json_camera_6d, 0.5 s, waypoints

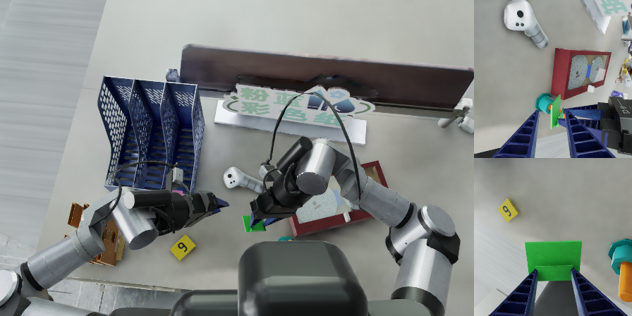R 56 173 1105, -44 50 74, 87 4 50, 39. L -40 125 1075, 62 -2 78, 67 -51 -54, 32. Camera 1255, 0 -33 -94
{"right": {"position": [0.056, 0.173, 1.105], "rotation": [-0.221, -0.865, 0.451, 0.868, 0.037, 0.495], "gripper": 0.039}, "left": {"position": [-0.040, 0.125, 1.075], "rotation": [-0.407, -0.863, 0.300, 0.671, -0.505, -0.543], "gripper": 0.032}}

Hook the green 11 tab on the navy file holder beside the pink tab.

{"right": {"position": [0.017, 0.128, 1.109], "rotation": [0.315, -0.543, 0.778, 0.731, 0.662, 0.166], "gripper": 0.033}, "left": {"position": [-0.040, 0.125, 1.075], "rotation": [-0.406, -0.863, 0.299, 0.672, -0.504, -0.543], "gripper": 0.033}}
